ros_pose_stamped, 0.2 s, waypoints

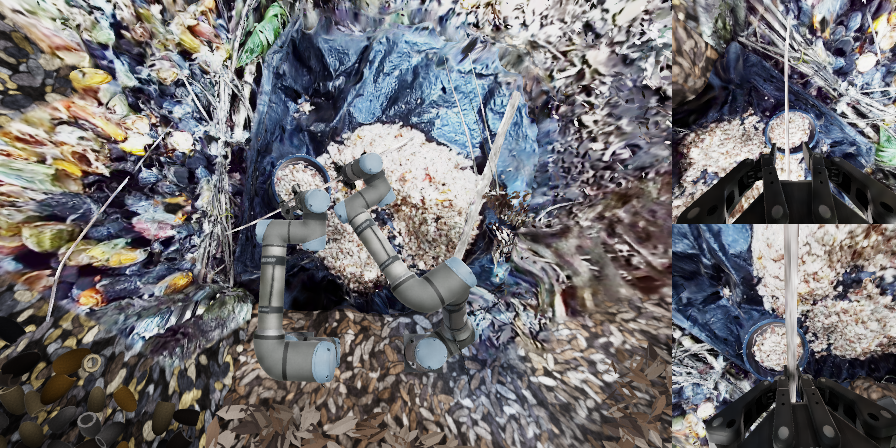R 688 81 435, 20 42 -89, -78 -48 -40, 14. L 542 226 548, 32 33 -89, 79 43 44, 44. Camera 13 5 1970, 30 5 -95, 2 -100 -5
right_pose: {position: {x: 0.6875, y: 0.0815, z: 0.4348}, orientation: {x: -0.860, y: 0.452, z: 0.009, w: 0.238}}
right_gripper: {position: 0.0135}
left_pose: {position: {x: 0.5418, y: 0.2263, z: 0.5481}, orientation: {x: 0.484, y: 0.842, z: 0.229, w: 0.057}}
left_gripper: {position: 0.0443}

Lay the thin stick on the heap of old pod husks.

right_pose: {position: {x: 0.6871, y: 0.0865, z: 0.4348}, orientation: {x: -0.859, y: 0.454, z: 0.007, w: 0.237}}
right_gripper: {position: 0.0005}
left_pose: {position: {x: 0.5418, y: 0.2213, z: 0.5486}, orientation: {x: 0.482, y: 0.844, z: 0.229, w: 0.057}}
left_gripper: {position: 0.0440}
